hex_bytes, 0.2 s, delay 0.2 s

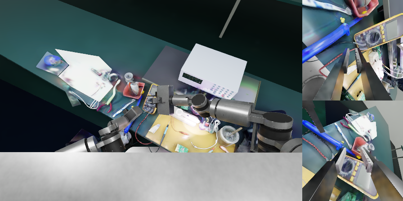R -9 706 381, -74 58 34, -4 -54 84, 27. L -82 761 310, 28 80 53, 70 -55 46, 11. Base. Camera 869, 0 88 47, 100 0 0

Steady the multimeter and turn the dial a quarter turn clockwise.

800800800800800800A6E800800800800800800DA48587A6800
